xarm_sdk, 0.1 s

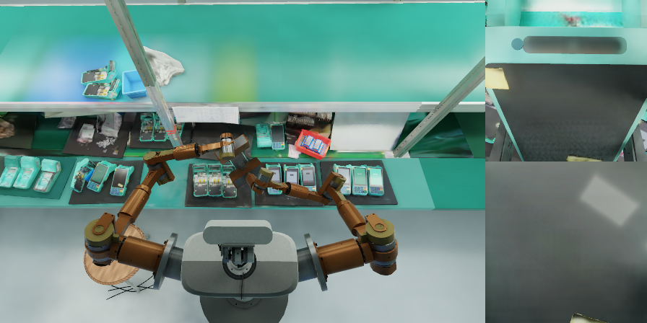R 469 13 144, 73 27 -63, 50 -84 22, 74. L 497 40 173, 23 -8 -97, 53 -83 19, 84. Camera -137 -21 1327, 46 2 -89, 1 -100 -1
right.set_servo_cartesian([469.3, 12.6, 143.8, 161.1, -48.2, 44.9])
right.set_gripper_position(749)
left.set_servo_cartesian([497.0, 39.8, 172.6, 168.8, -8.5, 34.1])
left.set_gripper_position(848)

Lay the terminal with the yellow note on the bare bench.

right.set_servo_cartesian([469.2, 12.7, 143.7, 161.3, -48.1, 44.7])
right.set_gripper_position(599)
left.set_servo_cartesian([498.2, 38.8, 166.8, 168.9, -8.5, 34.0])
left.set_gripper_position(850)
